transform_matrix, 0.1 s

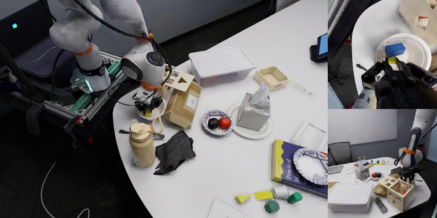R 330 -50 33, -16 -2 -99, 69 71 -12, 31. Camera 662 -571 834, -26 56 -79, 91 42 0
matrix: -0.708 0.689 -0.155 0.330 0.700 0.714 -0.021 -0.050 0.096 -0.124 -0.988 0.033; gripper: 0.031

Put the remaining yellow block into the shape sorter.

matrix: -0.709 0.693 -0.133 0.334 0.700 0.714 -0.010 -0.050 0.088 -0.100 -0.991 0.029; gripper: 0.000
